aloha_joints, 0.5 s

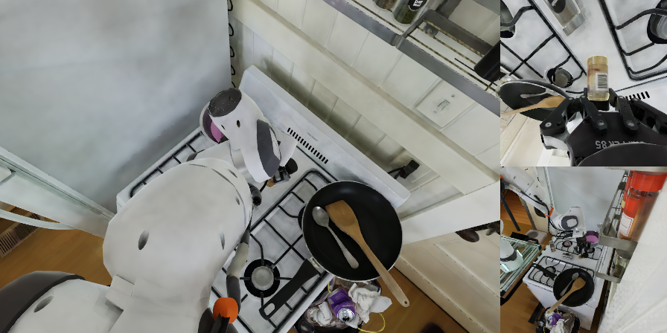R joints 32 16 -7 -126 -38 142 89, 550 187 100, 27 -32 -91, 58 81 -11, 44. Camera 258 48 879, 28 25 -93, 70 -72 1
[0.563, 0.281, -0.127, -2.198, -0.657, 2.485, 1.547, 0.51]

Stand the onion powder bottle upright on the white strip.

[0.801, 0.243, -0.209, -2.336, -1.320, 2.356, 2.251, 0.04]
